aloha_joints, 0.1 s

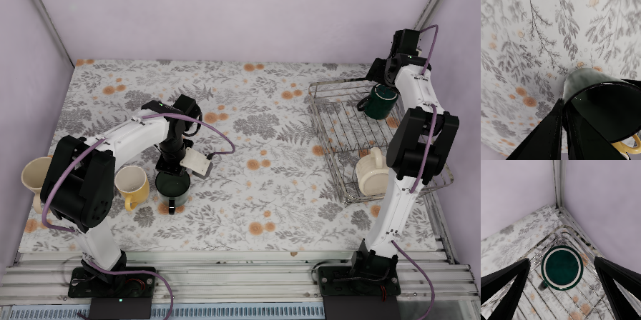R joints -12 126 112 -38 14 16, 552 -465 158, 53 -37 -76, -55 -83 2, 93. L joints -27 100 71 -59 1 80, 279 158 86, 2 -3 -100, -96 29 -3, 6. Camera -187 37 939, 51 -5 -86, -1 -100 4
[-0.479, 1.738, 1.240, -1.032, 0.015, 1.389, 0.06, -0.203, 2.193, 1.952, -0.659, 0.249, 0.282, 1.00]

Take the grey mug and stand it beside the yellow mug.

[-0.465, 1.765, 1.215, -0.979, 0.061, 1.436, 0.00, -0.204, 2.188, 1.950, -0.685, 0.243, 0.307, 1.00]
